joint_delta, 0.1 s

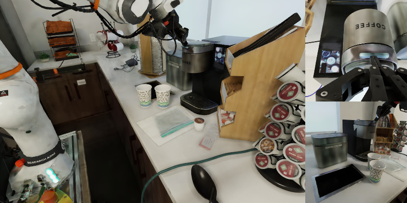R joints 8 -11 -3 -129 1 160 -3, 645 51 337, 65 7 -76, -10 99 1, 0. Camera 201 -567 468, 34 80 -49, 90 -43 -7

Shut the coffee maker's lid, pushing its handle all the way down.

R504496495474507533485500
